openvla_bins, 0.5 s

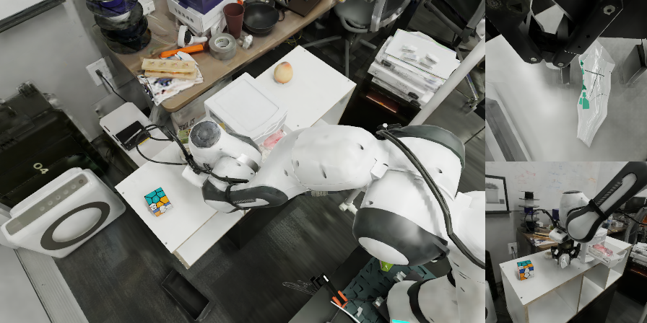R -96 37 1033, -4 28 96, -98 18 -10, 57. Camera 959, 0 -45 -89

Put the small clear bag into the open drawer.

128 128 128 128 128 128 166
